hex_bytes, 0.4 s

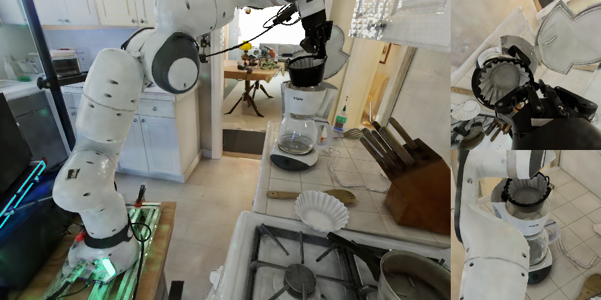R 335 82 867, 44 86 26, 73 -51 45, 23. Camera 492, 1 48 88, 100 -1 0

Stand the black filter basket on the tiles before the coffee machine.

5986F4704863779921FF4
